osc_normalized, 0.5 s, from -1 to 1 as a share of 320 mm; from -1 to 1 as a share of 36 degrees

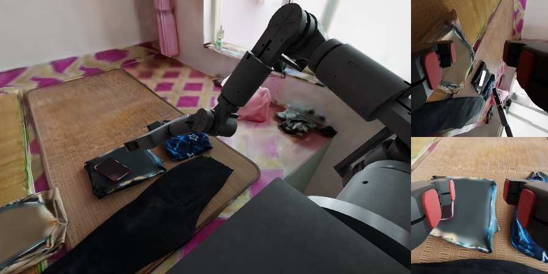R 800 -238 146, 79 13 -59, 13 -99 -5, 106. L 741 484 242, 64 -58 -50, 37 -34 87, 106. Base. Head -40 40. Camera 120 -37 705, 59 -49 -64, -64 -77 0

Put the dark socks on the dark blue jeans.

[-0.093, -0.503, 0.046, 0.075, 0.019, -0.377, -1.00, 0.000, 0.000, 0.000, 0.000, 0.000, 0.000, -1.00, 0.000, 0.000, 0.000, 0.000, 0.000]
